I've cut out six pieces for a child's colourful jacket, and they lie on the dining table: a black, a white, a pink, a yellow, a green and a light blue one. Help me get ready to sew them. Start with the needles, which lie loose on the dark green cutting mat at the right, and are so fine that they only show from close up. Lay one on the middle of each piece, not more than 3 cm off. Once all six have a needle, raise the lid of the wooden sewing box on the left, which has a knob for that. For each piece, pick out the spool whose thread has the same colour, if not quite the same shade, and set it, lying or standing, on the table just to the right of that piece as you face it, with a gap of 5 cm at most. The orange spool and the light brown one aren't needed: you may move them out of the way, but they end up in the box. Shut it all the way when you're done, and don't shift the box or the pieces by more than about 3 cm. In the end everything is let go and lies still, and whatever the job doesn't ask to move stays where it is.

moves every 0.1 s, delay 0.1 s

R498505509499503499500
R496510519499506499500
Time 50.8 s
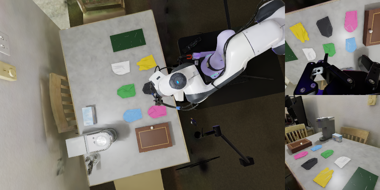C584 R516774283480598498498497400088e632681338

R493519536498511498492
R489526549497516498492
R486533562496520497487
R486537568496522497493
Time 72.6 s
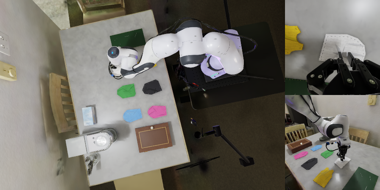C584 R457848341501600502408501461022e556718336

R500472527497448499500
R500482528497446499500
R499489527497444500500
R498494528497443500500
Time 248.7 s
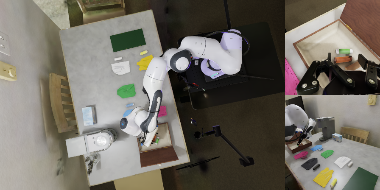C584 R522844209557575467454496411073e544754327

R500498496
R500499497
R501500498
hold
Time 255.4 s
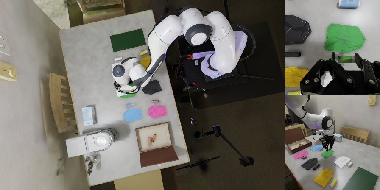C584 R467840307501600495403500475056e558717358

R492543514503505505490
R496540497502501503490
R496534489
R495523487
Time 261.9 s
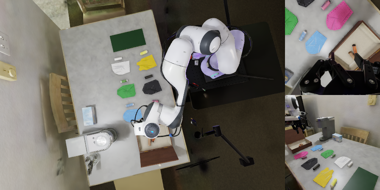C584 R510807231499600500580500441056e560711336

R514477433501447499495
R511481437501447499491
R509484439501447499495
R507488438501463499500
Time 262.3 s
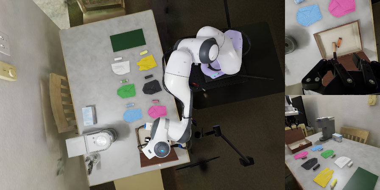C584 R520798212499600500600501495046e559716324

R506491436500479499500
R504497430501492499500
R501504427
R497512430
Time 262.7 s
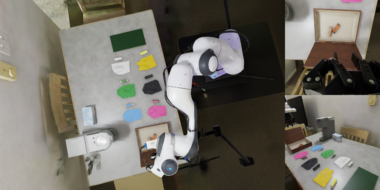C584 R527793193500600498598501521044e561722309

R496517434502502499500
R491525453502503499500
R488530470503504499500
R484527487503504499500
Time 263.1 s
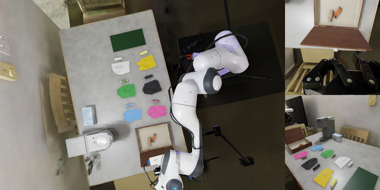C584 R531794174500600498597501523044e568731290

R482521497503504499500
R482515502503504500500
R484512504503504501500
R487511504503503501500
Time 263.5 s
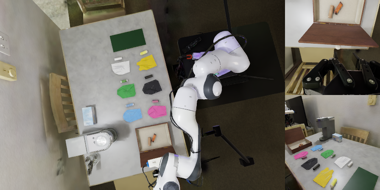C584 R530797171502600497597499523044e570736285

R489512504503503502500
R490511502503503502500
R490507501501503501500
R491501500
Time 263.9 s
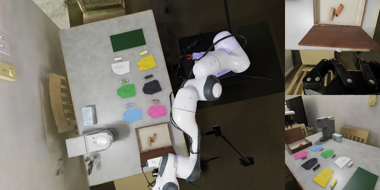C584 R529800172501600500598499522044e571738284

R493497501
R496495501
R499496501
R502498501
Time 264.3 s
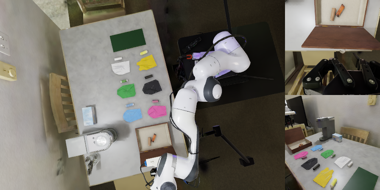C584 R526800172500600500598500519044e572739283

R503499501
R503499501
R503499501
R502499501
R502499501
R501498501
R501498501
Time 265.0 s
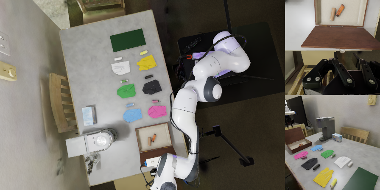C584 R527800172500600500598500520044e572739283

R500498501
hold
hold
hold
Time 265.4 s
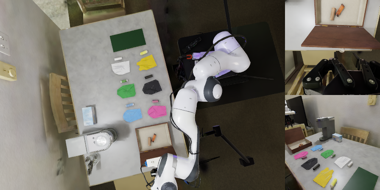C584 R527800172500600500598500520044e572739283

hold
hold
hold
hold
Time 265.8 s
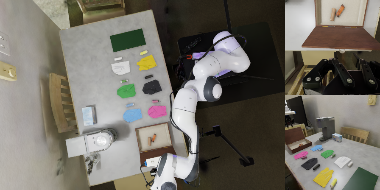C584 R527800172500600500598500520044e571739283

hold
R501503500
R500506500
R500509499
R499510498
R499511497
R498513497
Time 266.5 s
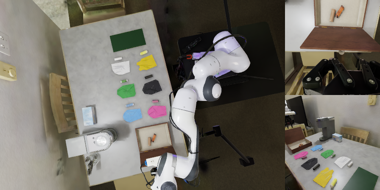C584 R527801173501600501598499521044e571739284

R498515496
R497516495
R497516495
R497516494
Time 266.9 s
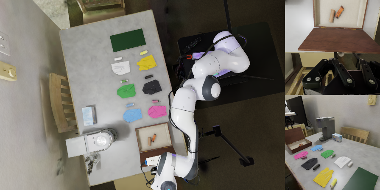C584 R527803174501600501598499521044e570739284

R496517494
R496519495
R496519496
R495520497
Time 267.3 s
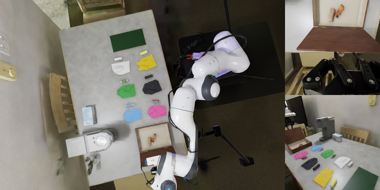C584 R528805174501600501598499521044e569739285

R495519496
R495515495499501501484
R495511495499501502484
R495509494499501502487
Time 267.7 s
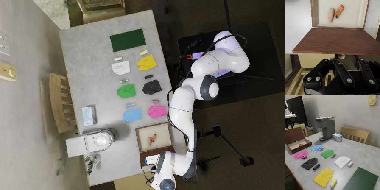C584 R528808174502600501598498521037e568740285

R495508494
R497508495
R497508495
R497508495
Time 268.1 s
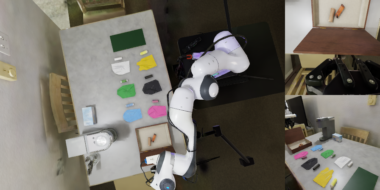C584 R527808174501600501598498520028e568740285

R497506495
R498503495
R498500496
R498498497
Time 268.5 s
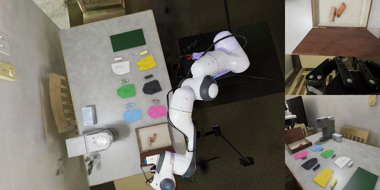C584 R527810173500600501598500520028e568741285

R498497498499500500472
R498498499499500500472
R499499500500500500475
R500500501500500499481
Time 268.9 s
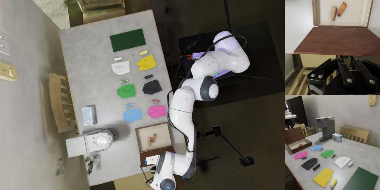C584 R526810173500600500598500520020e569741285

R500500501500500499481
R500500501500500499481
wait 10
R500498505
R500497510
R498494518
R497492526
R495491536
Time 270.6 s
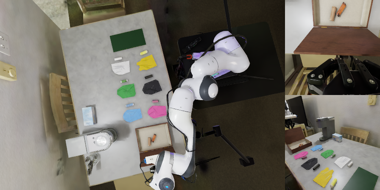C584 R526809173501600499598499519020e567740286

R493490544
R492492551501499503490
R491495555502500504490
R490500558502500505490
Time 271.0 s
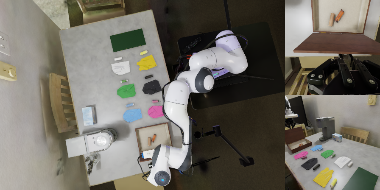C584 R524806182505600498598496520020e562736295

R490504559502500506490
R490509559502500506490
R490513559502501506490
R490518557502501506490
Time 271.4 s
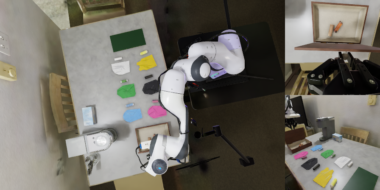C584 R522806194506600498598495521020e556730309

R490521555502501506490
R490526552502501506490
R491529549502501506490
R492532544501501506490
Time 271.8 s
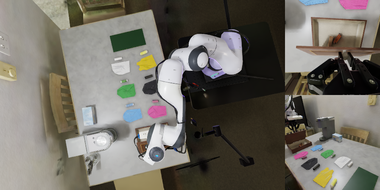C584 R519810208506600499598494520020e553727321

R492535540500500507490
R493538536500500507490
R494540533500500507490
R495541527500500506490
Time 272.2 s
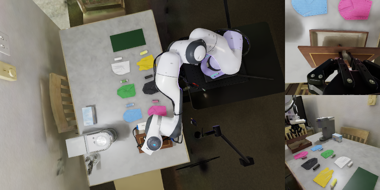C584 R517819219506600500598494520020e551727329

R496541522499500506490
R497538517499500506490
R498535513499500505490
R499530508498500505490
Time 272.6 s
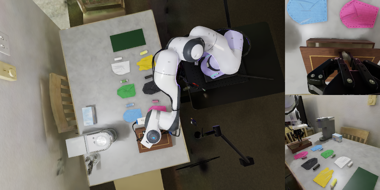C584 R515831226504600501598496520020e550729333

R499525505498500504490
R500518503498501504490
R500513501498501504490
R501508500498501504490
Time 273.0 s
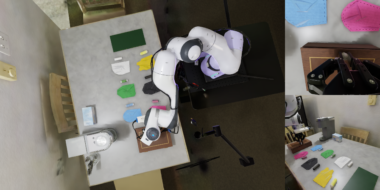C584 R515839228504600501598496520020e549732334

R501504500498501504490
R501502499499501504490
R501502499499500504490
R501502499499500504490
R501502499499500504490
R501502499499500504490
R501502499499500504490
R501502499499500504525
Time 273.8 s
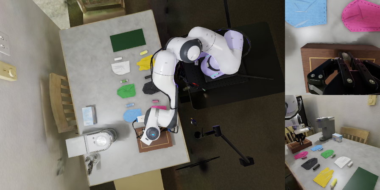C584 R515840228504600501598496520020e548732334

R501502499499500504525
R501502499499500504525
R502502500499501504516
R504502501499501503508
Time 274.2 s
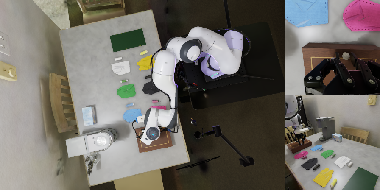C584 R514840228502600500598498520040e548732334

R505501502
R503499504
R501497505
R498496505
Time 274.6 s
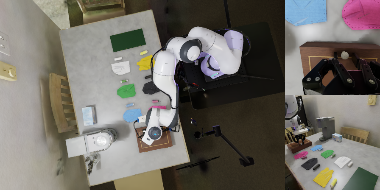C584 R516841227501600499598499520044e548732334

R498496504
R498497503
hold
R501489500
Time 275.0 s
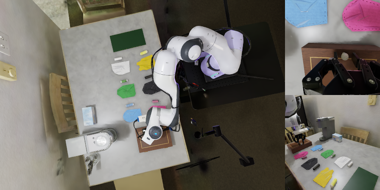C584 R515840228500600500598500520044e549731335

R501480499
R503462504500500499507
R505446509500500498507
R508438523501499498529
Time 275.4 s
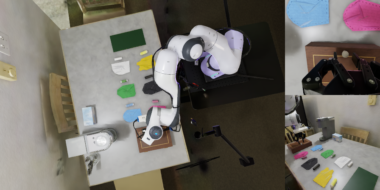C584 R514835228499600499598502519049e550728336

R510437535502498498523
R511447538502498498534
R511456537502497498525
R509472526502497498516
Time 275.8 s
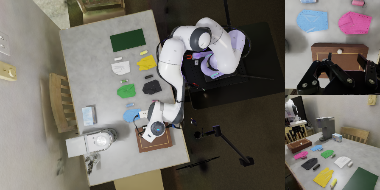C584 R515818235498600498598502517076e555719344

R507483515501497498508
R505490506501497497500
R504492501501497497500
R502491499500497497500
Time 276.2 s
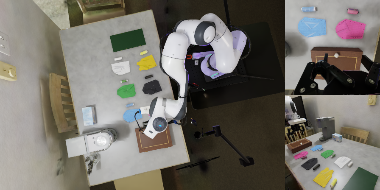C584 R517815240498600500598502518088e558715348

R501491499500497497500
R499491499500498498500
R498492499
R498495499
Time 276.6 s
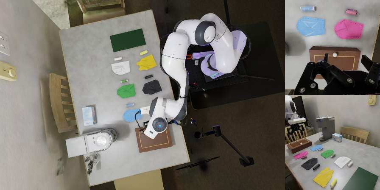C584 R518813240500600500598500519088e558715348

R498498499
hold
R500502499
R501502499
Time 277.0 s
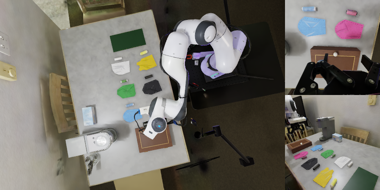C584 R517812240500600500598500520088e558715349

R501502499
R501502499
R501502499
R501502499
R501502499
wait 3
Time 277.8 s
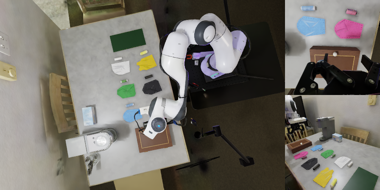C584 R517812240501600500598499520088e558715349

hold
hold
hold
hold
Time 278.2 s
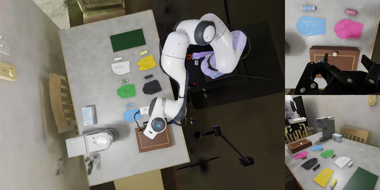C584 R517812240501600500598499520088e558715349

hold
hold
hold
hold
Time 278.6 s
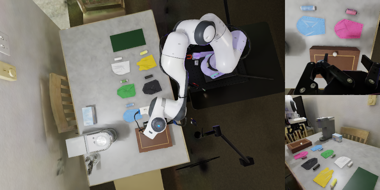C584 R517812240501600500598499520088e558715349

hold
hold
hold
hold
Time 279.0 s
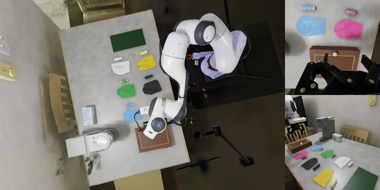C584 R517812240501600500598499520088e558715349

done
